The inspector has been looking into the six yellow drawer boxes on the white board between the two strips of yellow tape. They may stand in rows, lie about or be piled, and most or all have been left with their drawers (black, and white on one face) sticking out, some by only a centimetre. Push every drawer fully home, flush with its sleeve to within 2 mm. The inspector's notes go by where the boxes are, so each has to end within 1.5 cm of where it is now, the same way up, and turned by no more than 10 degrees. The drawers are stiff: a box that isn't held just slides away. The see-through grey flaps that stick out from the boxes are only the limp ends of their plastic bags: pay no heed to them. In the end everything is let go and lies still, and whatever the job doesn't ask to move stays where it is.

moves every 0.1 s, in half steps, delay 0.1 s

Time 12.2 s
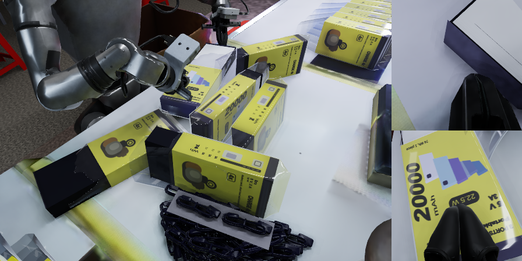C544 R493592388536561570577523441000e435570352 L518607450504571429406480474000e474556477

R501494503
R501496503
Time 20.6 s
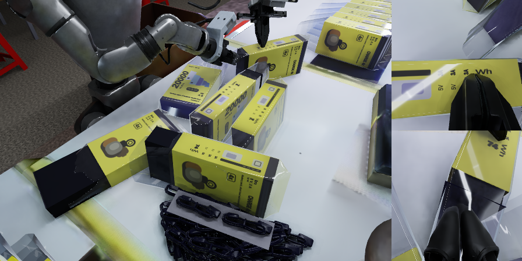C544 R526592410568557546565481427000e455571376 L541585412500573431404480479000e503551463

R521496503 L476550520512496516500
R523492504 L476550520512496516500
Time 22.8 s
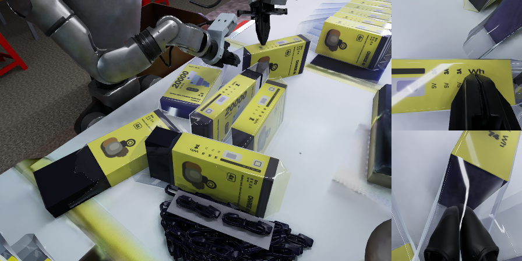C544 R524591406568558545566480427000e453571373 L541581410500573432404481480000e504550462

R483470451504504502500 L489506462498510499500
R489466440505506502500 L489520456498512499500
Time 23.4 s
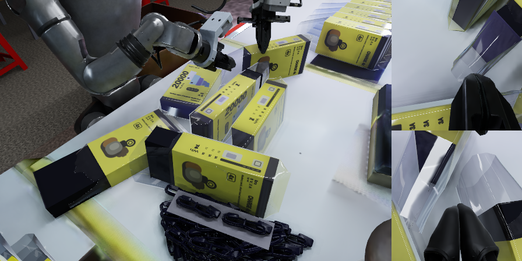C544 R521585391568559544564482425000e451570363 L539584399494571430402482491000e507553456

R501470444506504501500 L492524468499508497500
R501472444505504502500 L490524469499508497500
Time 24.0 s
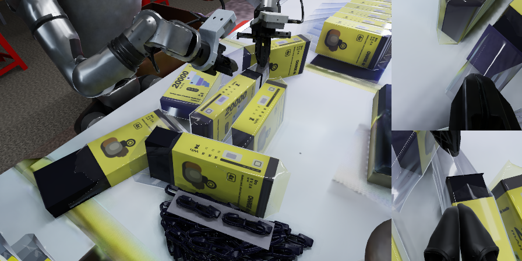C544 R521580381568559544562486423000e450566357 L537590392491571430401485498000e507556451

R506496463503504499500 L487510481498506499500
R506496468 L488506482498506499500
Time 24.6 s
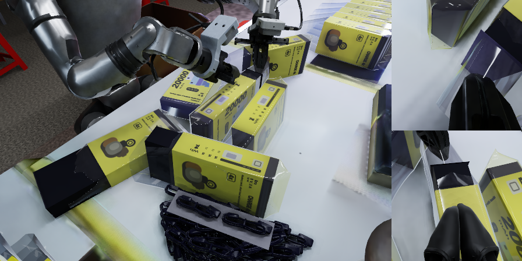C544 R521581376568559544562486423000e449566355 L535591389489571430401485501000e507557450

R504494476 L495504487
R504494477 L496502489
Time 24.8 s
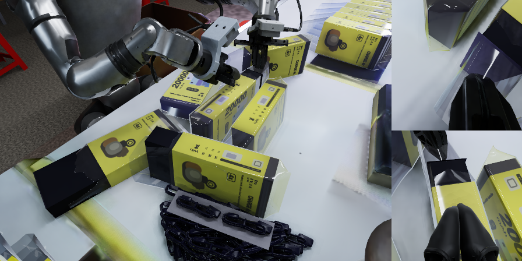C544 R521581374568559544562487422000e449566354 L534592388488570430401486502000e507558449

R504492482 L496502494
R504492486 L496500494
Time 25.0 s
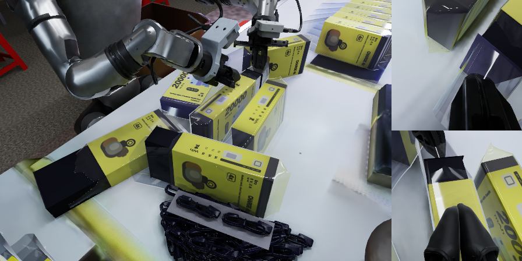C544 R521581374568559544562487422000e449566354 L534592388489570430401486502000e507558449

R503492488 L496500494
R503492488 L496500494
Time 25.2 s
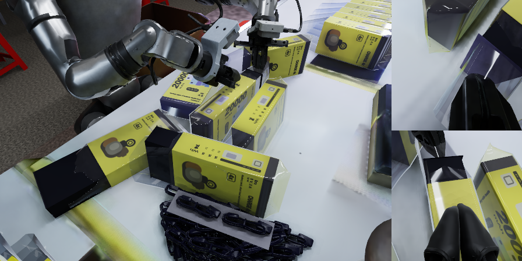C544 R521581374568559544562487422000e449566354 L534592388489570430401486502000e507558449

R503492488 L496500494
R504492491 L497500497
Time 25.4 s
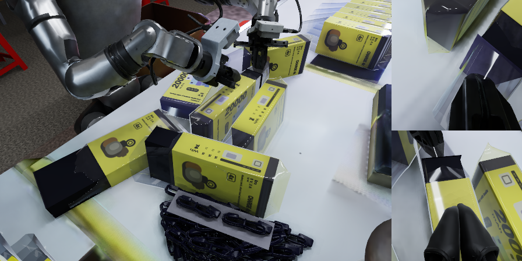C544 R522581373568559543561487422000e449565354 L534592387488570430401486502000e507558449

R502496495 L497498497
hold
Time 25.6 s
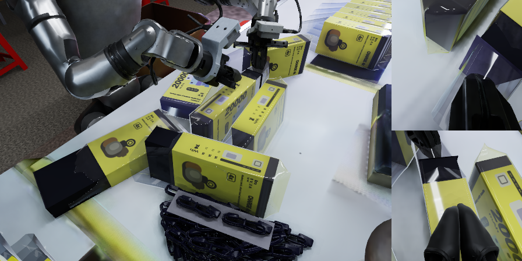C544 R522581373569558543561487422000e449565354 L534592387488570430401486503000e507558449

hold
hold
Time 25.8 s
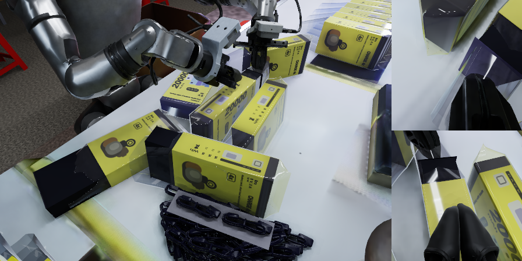C544 R522580372569558543561487422000e449565354 L534592387488570429401486503000e507558449

hold
R499512497 L498500495
R499524497 L493500490503500499500
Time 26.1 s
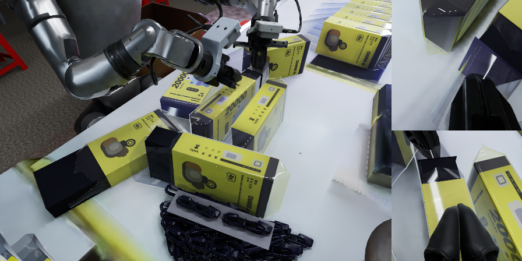C544 R522581372569558543561487422000e449565354 L534592387488570430401486503000e507558449

R485548500504502511500 L491500487
R473562501506504520500 L490500489
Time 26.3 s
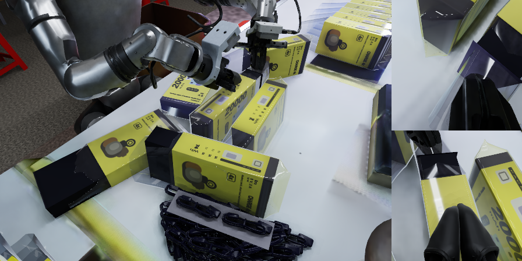C544 R521584372568559544561489421000e448566354 L533592386488570430401486503000e507558448

R474554504504502520500 L493500492
R476548505504504521500 L484498482497502501500
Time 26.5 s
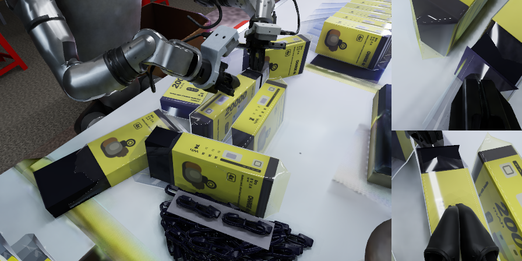C544 R521584372569558544561488421000e448567354 L532592385488571430401486503000e507559448

R479544504503504519500 L475496473497504503500
R477544503503504519500 L466492467494508504500
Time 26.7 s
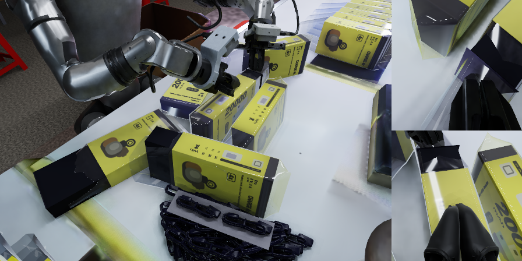C544 R521584372569558544560488421000e448567354 L532593384490572431401487501000e507559447

R477544503503502519500 L463490466493510506500
R478544505503502519500 L466490469491510505500
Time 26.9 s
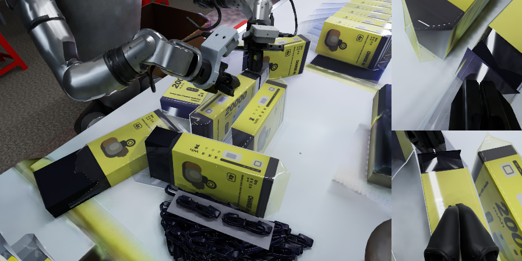C544 R521584372569558544560488421000e448567354 L531593382490572431401487501000e507560446

R479544504503502519500 L467490472493510506500
R477544503503502519500 L468490473493510506500
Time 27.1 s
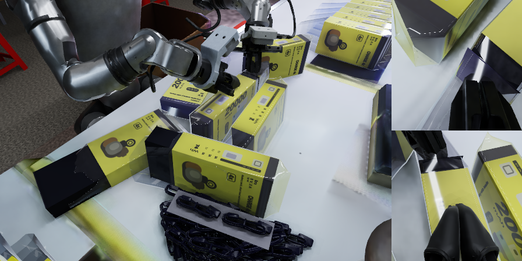C544 R521584372569558544561488421000e448567354 L529593381490572431401487501000e507560445

R477544503504502520500 L468490473493510506500
R479544504503502519500 L470490473493510506500
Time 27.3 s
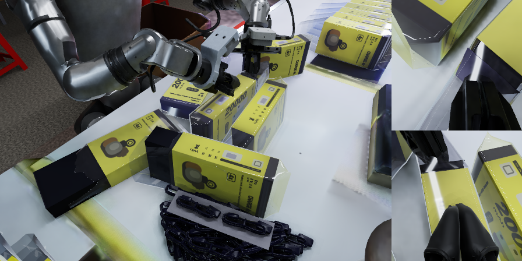C544 R521584372568558544561488421000e448567354 L529593380490572431401487501000e507561445

R479544504503502519500 L469490475493510506500
R477544503503504517500 L469490475493508506500
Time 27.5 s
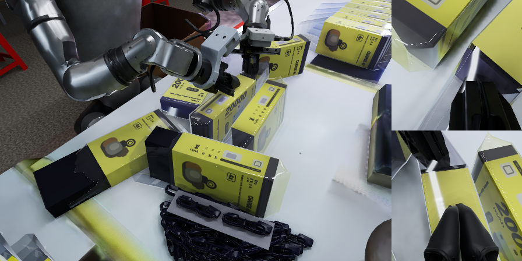C544 R521584372568558544561488421000e448567354 L528593379490572431401487501000e507561444

R477544503503504517500 L469490475493508506500
R479544504503504517500 L472490479493508506500
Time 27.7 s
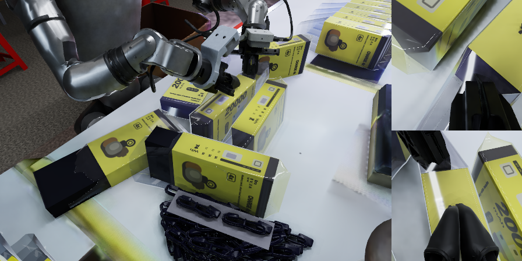C544 R521584372569558544560488421000e448567354 L528593379490572431401487501000e507561444

R479544504504502520500 L474490480493510506500
R477544503504502520500 L476490480491510505500
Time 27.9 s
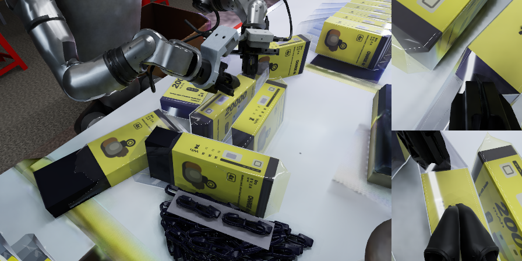C544 R521584372569558544560488421000e448567354 L528593379491572431401487500000e507561444

R477544503504502520500 L475490482491510505500
R477544503504504520500 L476490480491510505500
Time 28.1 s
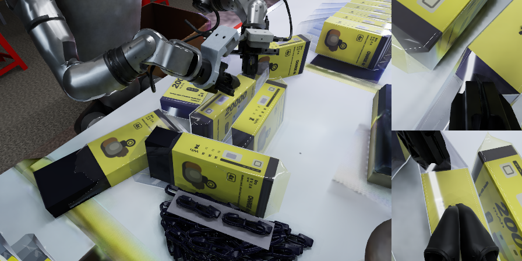C544 R521584372568558544561488421000e448567354 L528593379491572432401488500000e507561444

R477544503504504520500 L476490480490510507500
R477544503504502520500 L477490483490510507500
R477544503504502520500 L477490483491510505500
R488516503502502510500 L491492496494508504500
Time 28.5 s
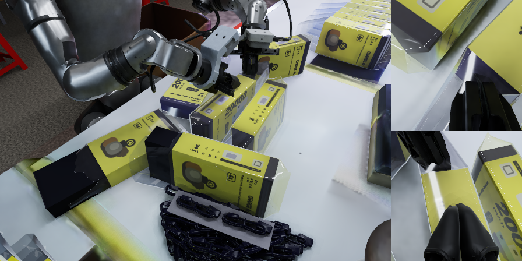C544 R521584372568558544561488421000e448567354 L528593379491572431401488500000e507561444

R497486501499502502500 L505494509497506503500
R505466498498500495500 L513498519497504501500
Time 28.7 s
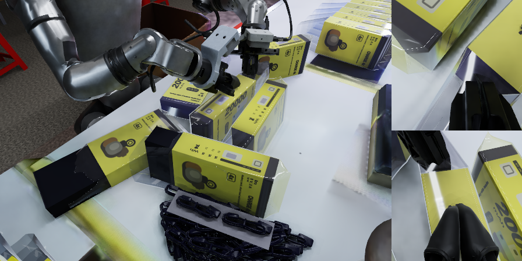C544 R521584372568559543560489421000e448566354 L527592379489571431401487503000e507561444

R483466490500504496500 L520472509499502497500
R462468481501508494500 L523444497498502495500
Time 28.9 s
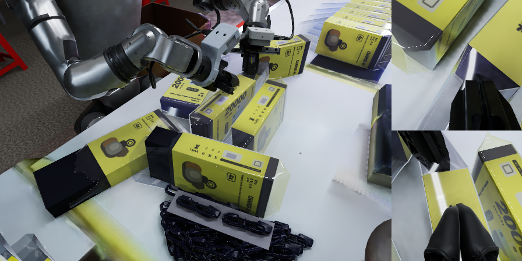C544 R519581370569559542559488420000e447566353 L530589380489571430401488504000e508559444

R460482486503508499500 L515448491
R458492486503508499500 L495462472496504498500
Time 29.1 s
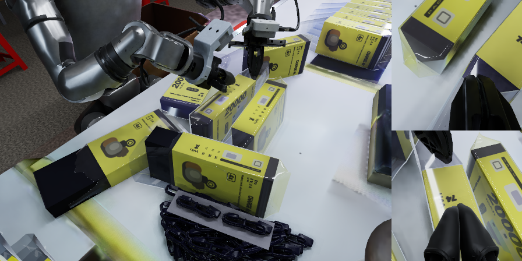C544 R516580369570558541557488419000e445567352 L531585379490571430401490504000e509558444

R450502480504510500500 L481468450496506498500
R439508470504512500500 L475464434496508494500
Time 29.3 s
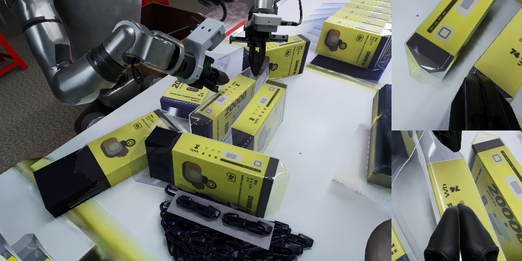C544 R512580367571558539554490417000e441568351 L529582375488569429401490507000e510557441

R462500483503506497500 L483482460
R462500483502506496500 L481492459500502496500
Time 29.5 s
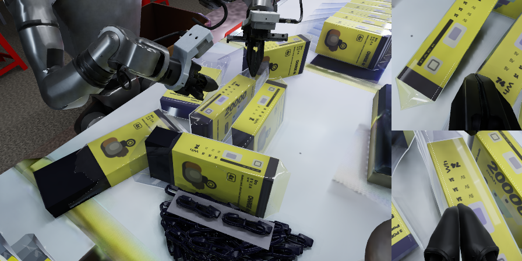C544 R507581365572558538552490415000e436569351 L527579369487568428401491509000e511556437

R455508478503508497500 L478494446500504496500
R444512473503510499500 L469488431499506493500
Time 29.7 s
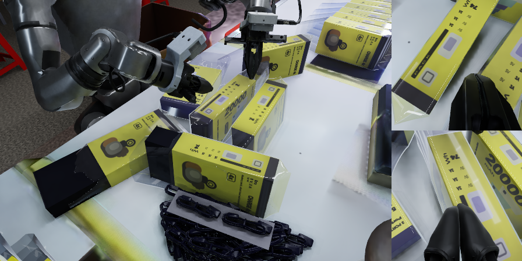C544 R503582363573558536550491414000e432570351 L524578365487568428401492511000e511556433

R445508471503510497500 L470496434500504491500
R444508468503510497500 L469502433499504493500
